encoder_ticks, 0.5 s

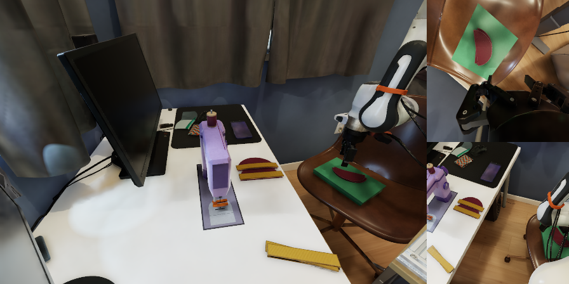R joints -20 38 0 -143 -16 180 -39, 394 -121 -82, -2 0 -100, -58 81 2, 89. Camera 98 691 460, 74 -39 -55, -48 -88 -2
1822,2476,2048,424,1871,4098,1604,89

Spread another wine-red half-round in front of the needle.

1721,2614,2036,537,1862,4136,1563,89
